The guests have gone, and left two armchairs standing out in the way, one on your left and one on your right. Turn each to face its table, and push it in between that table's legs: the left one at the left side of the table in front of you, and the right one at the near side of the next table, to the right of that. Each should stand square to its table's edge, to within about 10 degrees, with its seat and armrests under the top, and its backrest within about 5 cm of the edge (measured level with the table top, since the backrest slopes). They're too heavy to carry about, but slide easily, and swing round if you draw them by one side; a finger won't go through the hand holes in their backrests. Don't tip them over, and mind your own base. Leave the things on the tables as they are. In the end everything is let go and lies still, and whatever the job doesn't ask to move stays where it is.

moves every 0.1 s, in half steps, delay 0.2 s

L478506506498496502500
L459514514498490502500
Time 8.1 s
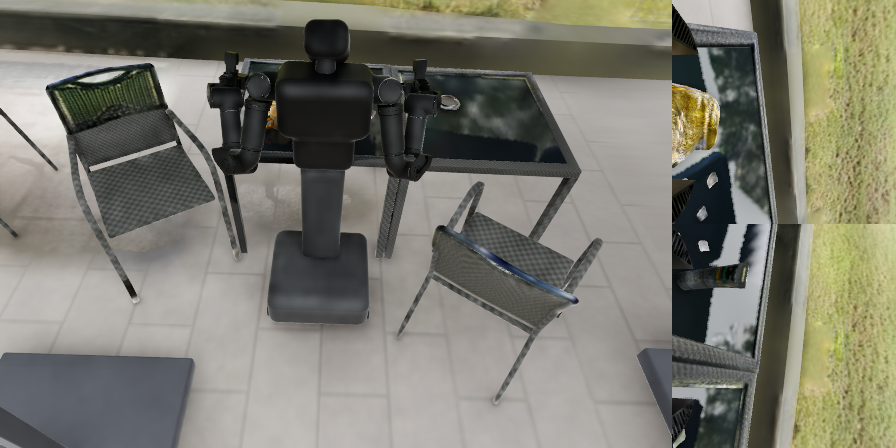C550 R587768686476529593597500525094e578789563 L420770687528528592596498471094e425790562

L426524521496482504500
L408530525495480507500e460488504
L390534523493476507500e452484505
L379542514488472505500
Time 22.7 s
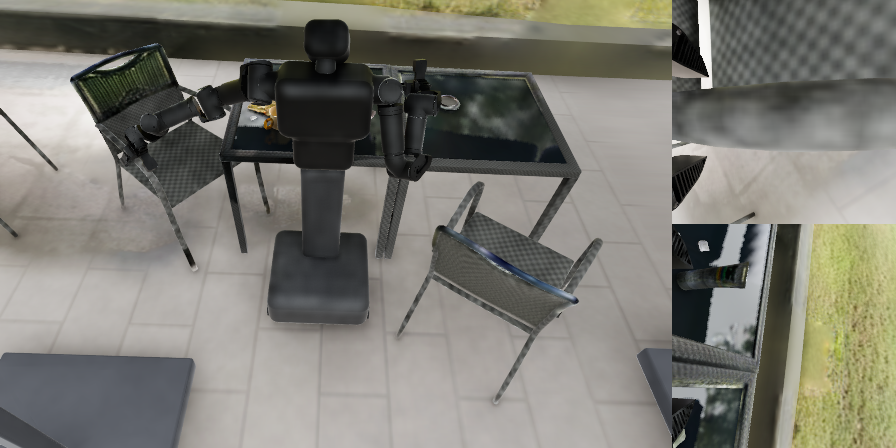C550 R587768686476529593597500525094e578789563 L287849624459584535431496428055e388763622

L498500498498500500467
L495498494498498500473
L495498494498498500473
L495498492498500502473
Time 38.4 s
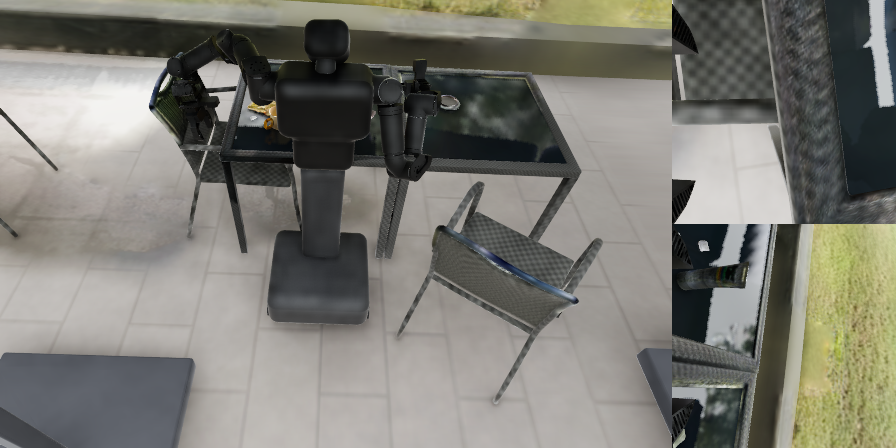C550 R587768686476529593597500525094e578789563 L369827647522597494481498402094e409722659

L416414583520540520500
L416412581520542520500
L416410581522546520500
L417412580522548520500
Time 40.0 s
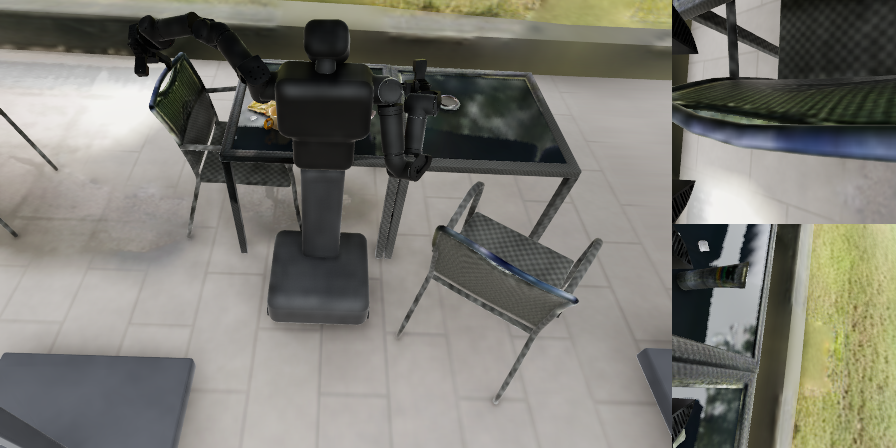C550 R587768686476529593597500525094e578789563 L316780698504588547400505500094e393704644

hold
hold
hold
hold
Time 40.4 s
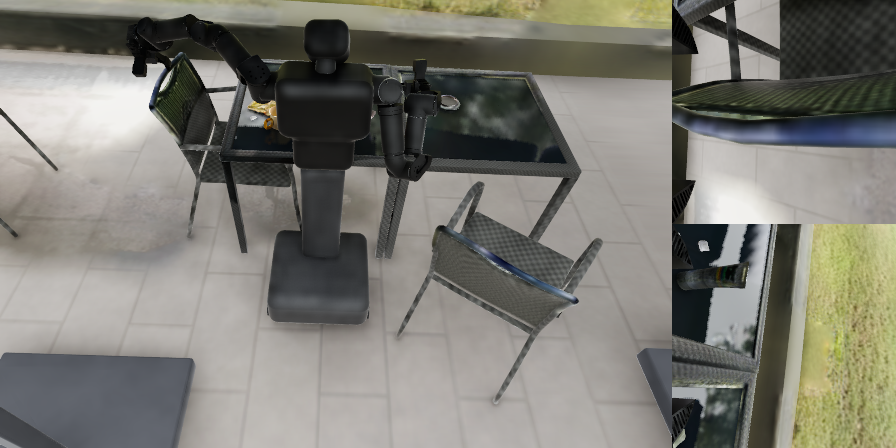C550 R587768686476529593597500525094e578789563 L316780698505588548400504503094e391707643

L500526500500500500478
L500554500500500500478
L500568498498500500481
L502568498498500500491
L502566502
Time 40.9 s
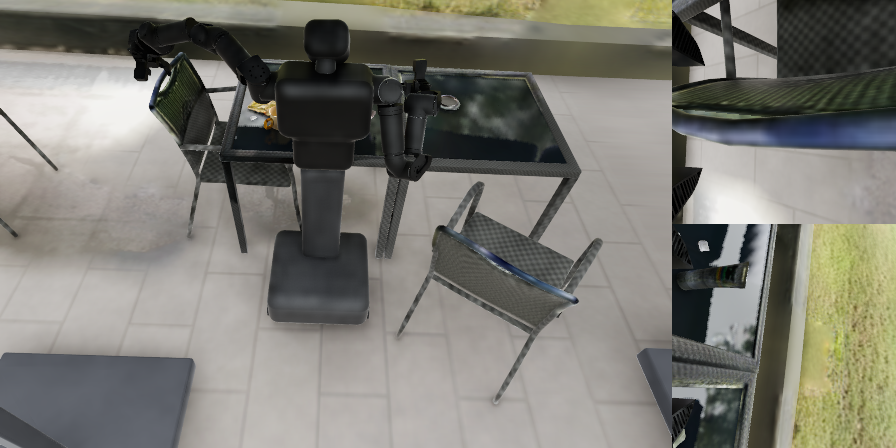C550 R587768686476529593597500525094e578789563 L316787699505588548400504503077e390710643

L500566500
L508540499500502500482
L516512502498502500482
L529498509498500498486
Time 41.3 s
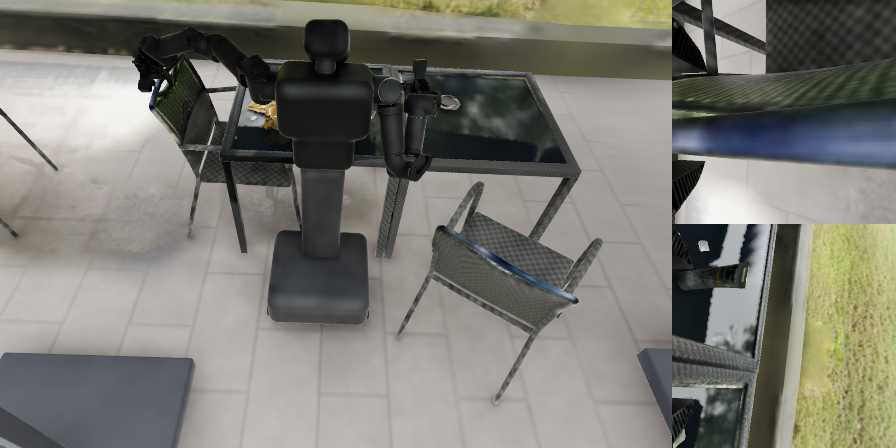C550 R587768686476529593597500525094e578789563 L316799699505588548400504503070e389716643

L537496510498500498495
L549498509
L566496516498504496500
L580496520495504494500
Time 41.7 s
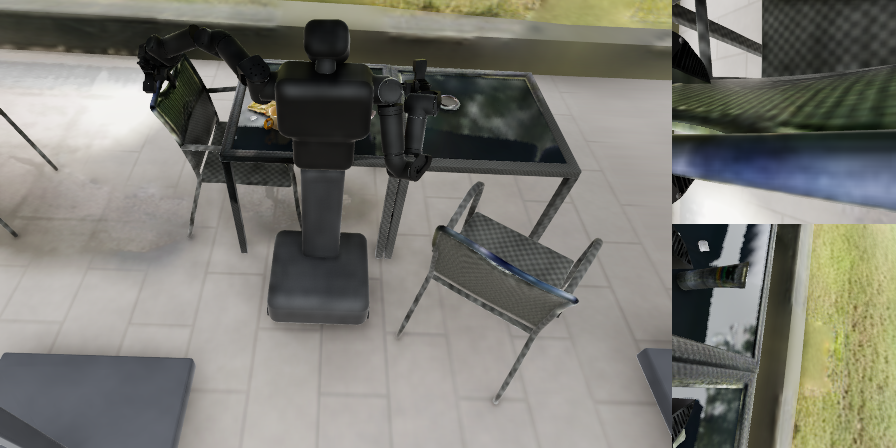C550 R587768686476529593597500525094e578789563 L321801699505589546400504503055e394713647

L585494524495502494500
L596494519493502495500e574466541
L606494516493502495500e582464538
L605496506493500493500
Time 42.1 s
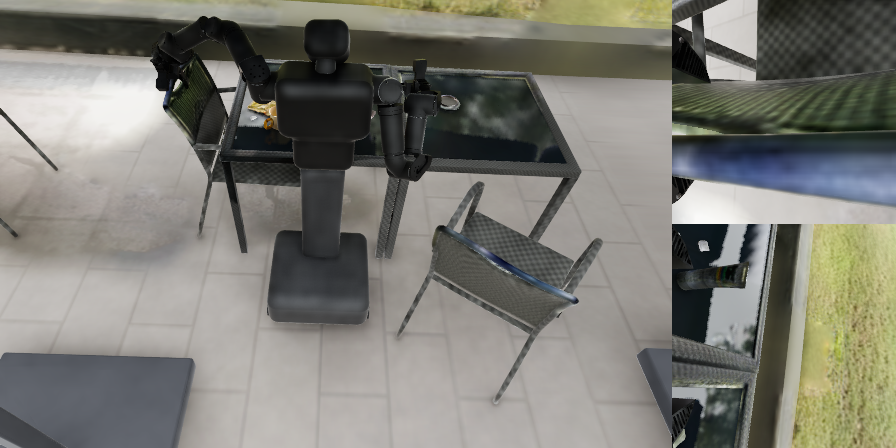C550 R587768686476529593597500525094e578789563 L336801701507591542400507503056e404705653

L598496498493498493500
L588496493493498495500
L584496494493498495500
L574496497495498494500e531456493
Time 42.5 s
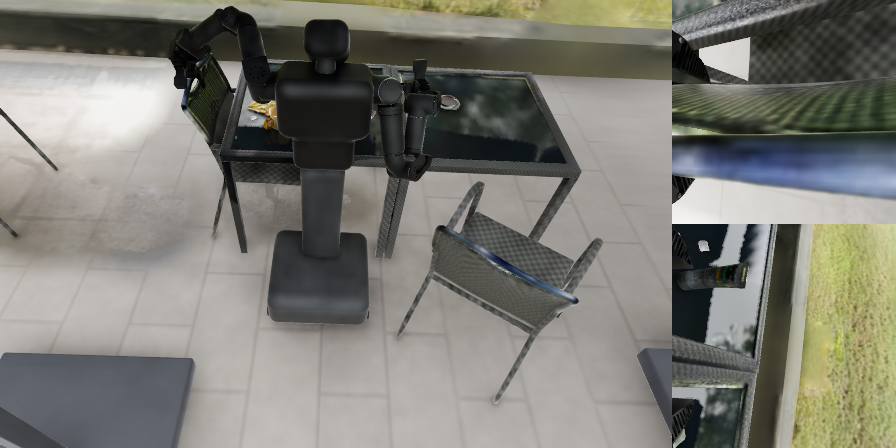C550 R587768686476529593597500525094e578789563 L355801701510593537401510501055e419698659

L566496498495500494500e517454484
L556494498497500492500
L551494503
L538496502
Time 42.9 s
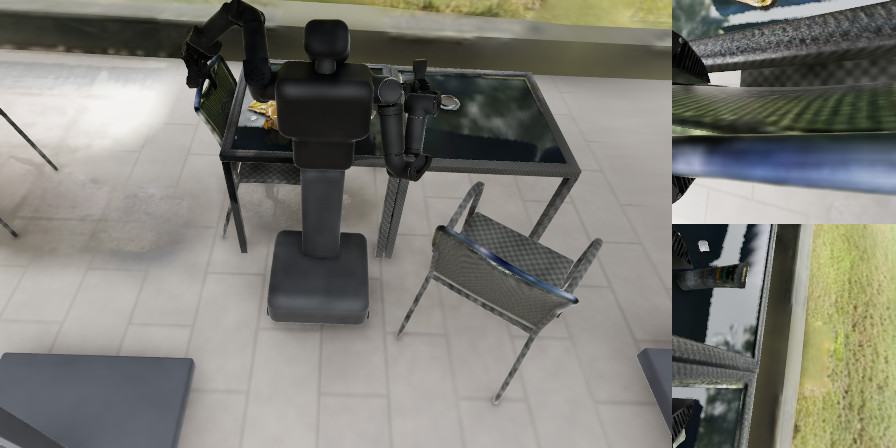C550 R587768686476529593597500525094e578789563 L368801699512594532401513499055e425691658

L535496505500502496500e488466477
L521494508e467468473
L513492511503502492500
L513494511501502494500
